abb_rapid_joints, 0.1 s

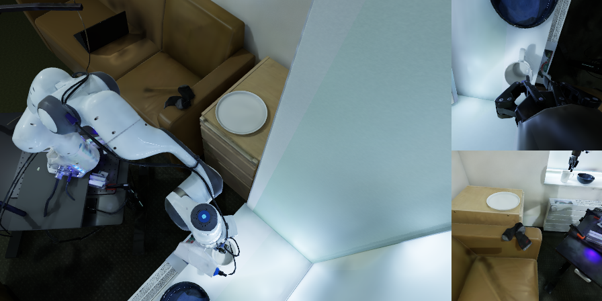R joints -13 37 -27 -94 20 128 -103, 560 -409 369, 1 -3 -100, -81 58 -2, 38. Camera 599 -587 1434, 2 46 -89, 100 -5 0
MoveAbsJ [-13.0,37.3,-27.3,-93.6,19.7,128.2,-103.3], vmax, fine, tool0;
g_MoveTo 38.1;

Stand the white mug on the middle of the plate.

MoveAbsJ [-14.0,39.7,-25.9,-93.5,21.4,131.4,-104.4], vmax, fine, tool0;
g_MoveTo 37.5;
